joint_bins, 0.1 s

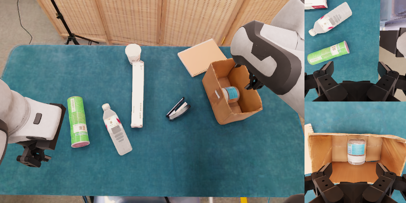R joints 3 18 -12 -109 7 127 14, 616 -334 199, 1 3 -100, -95 -31 -2, 85. L joints 0 -40 -1 -154 0 111 45, 319 248 297, -4 2 -100, -100 1 4, 85. Camera 236 -28 823, 38 3 -92, 7 -100 0

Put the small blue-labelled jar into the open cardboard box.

128 129 128 129 128 127 128 255 128 128 128 128 128 128 128 255
